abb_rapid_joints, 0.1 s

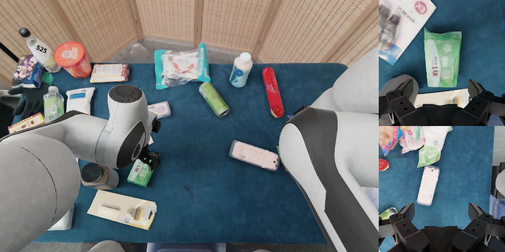R joints -1 -40 0 -154 0 113 45, 326 -258 292, -2 0 -100, -100 1 2, 85. L joints 10 -9 -26 -158 -5 135 -39, 310 169 98, -24 8 -97, -31 -95 0, 85. Camera 146 -6 839, 38 2 -92, 5 -100 0
T_ROB_R: MoveAbsJ [-1.0,-40.4,0.0,-154.2,-0.4,112.6,44.8], vmax, fine, tool0;
T_ROB_R: g_MoveTo 84.9;
T_ROB_L: MoveAbsJ [10.3,-8.7,-26.5,-158.1,-4.5,135.4,-38.9], vmax, fine, tool0;
T_ROB_L: g_MoveTo 84.9;

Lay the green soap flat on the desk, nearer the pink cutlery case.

T_ROB_L: MoveAbsJ [11.0,-7.5,-27.0,-157.7,-4.1,135.9,-39.7], vmax, fine, tool0;
